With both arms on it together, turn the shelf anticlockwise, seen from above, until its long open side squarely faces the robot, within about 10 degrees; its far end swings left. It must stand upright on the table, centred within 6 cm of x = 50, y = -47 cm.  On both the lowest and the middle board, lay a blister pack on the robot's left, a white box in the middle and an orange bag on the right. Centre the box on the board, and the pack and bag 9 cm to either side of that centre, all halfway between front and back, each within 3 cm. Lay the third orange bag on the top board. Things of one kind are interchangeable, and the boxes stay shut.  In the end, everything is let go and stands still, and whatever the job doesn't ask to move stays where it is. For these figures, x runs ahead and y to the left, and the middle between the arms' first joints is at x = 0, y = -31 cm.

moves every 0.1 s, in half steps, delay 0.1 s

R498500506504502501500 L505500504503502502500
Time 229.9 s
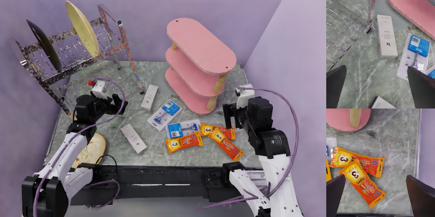C559 R584668349504555584596474512087 L456687374543528586590474464088

R494502511507504500500 L508498509505504506500
R488502526518508503500 L517496520512508514500
R483496540529512504500 L526492532522512521500
R480488555544520505500 L534482545533518529500
R479480566554528508500 L540470554544520535500
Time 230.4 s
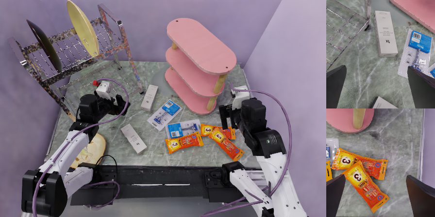C559 R581672351504553585596473512087 L459691376545531584589478460088

R477472572560532509500 L542460561552522538500
R481464573565538513500 L544448565556522539500
R483456567565540516500 L543438569560522537500
R482456561564540517500 L545430573563522536500
R482456554560538519500 L548426573566522536500
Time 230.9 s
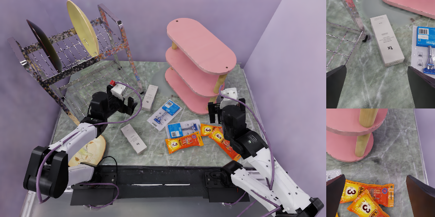C559 R574675361512530595596472496087 L467695383552528581583505445088

R484458545557536520500 L551430570566522536500
R486456537553534522500 L550432567564522535500
R486456529550532520500 L550432567564522535500
R488458523546530519500 L553434566564522535500
R490464520541528518500 L557434564564524535500
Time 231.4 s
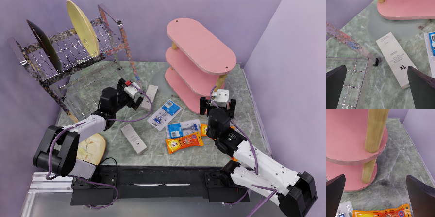C559 R568675369526507596595481476087 L475694394558520579570536439088

R494470515537526517500 L559438561562524533500
R494474511534524518500 L561440559562524533500
R498472506531522518500 L560444557562526533500
R498474503527518517500 L561446555562526533500
R500478500521514515500 L562450553561526532500
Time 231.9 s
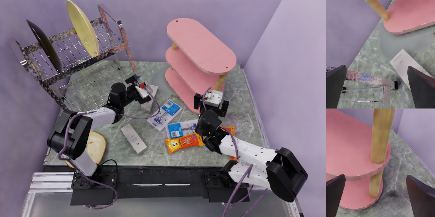C559 R565676374537494593592489463087 L485693404565513574551565444088

R502482497516510512500 L562450553562526531500
R504486495511508508500 L564452552562526531500
R503490492506504505500 L565456550562526531500
R500494493 L563458549562526531500
R500496493 L564460545560526529500
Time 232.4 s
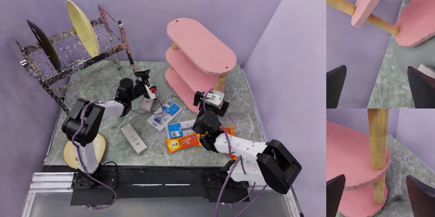C559 R565673374543489590590498457087 L494694414573509567528586458088

R499498494 L547460530549520521500
R499500494 L544462528546518519500
R500498497 L542462524543516516500
L544462528543516516500
L535466520533514512500
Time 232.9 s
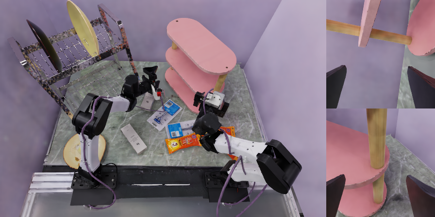C559 R565673374543489590590498456087 L502694421579506561511596476088

L531470515530514510500
L527470515526512509500
L527472515526512509500
L527478515524510508500
L525482513521510508500
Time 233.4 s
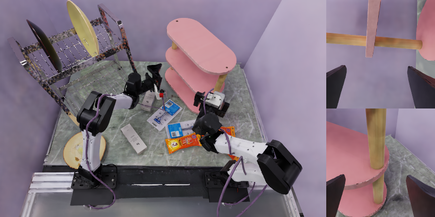C559 R565673373543488590590498456087 L505692424582504557504599488088

L523484512520510507500
L524482511518510506500
L520480507515508503500
L516480505512506504500
L513480502509506502500
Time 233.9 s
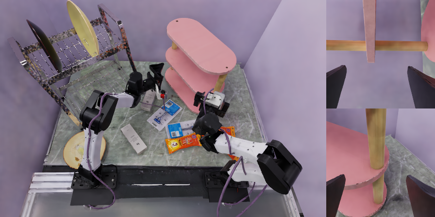C559 R565673373543488590590498456087 L508693426583504555499600494088

L513480502507506500500
L512480504507506500500
L512480504507504500500
L510484503506504499500
L506496499
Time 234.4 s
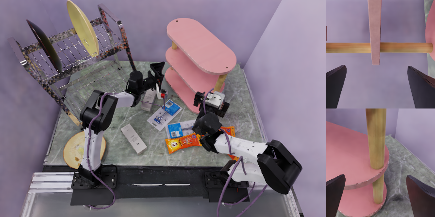C559 R565673373543488590590498456087 L509690426584502554499600498088

L503504500
L500504500
hold
hold
hold
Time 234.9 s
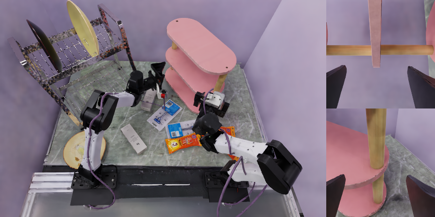C559 R565673373543489590590498456087 L509691426585502553499600498088

L499496502
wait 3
R502500504 L502498504
R504500511 L507498508
R512500524 L518498516
R516500536 L528502523
R520498550 L539510528
R518494560 L543514529496496502500
R514492562503494502500 L542516531495496504500
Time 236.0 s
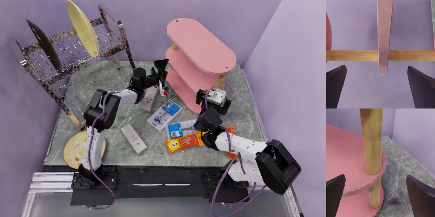C559 R569674378545489589589496455087 L514688429586500552500600501088

R513492559502494504500 L539518528495494504500
R504492542504492505500 L523516522495494504500
R502490538504494505500 L516516519495494504500
R502490534505494504500 L513516517495494504500
R506488536505496504500 L511512518496494502500
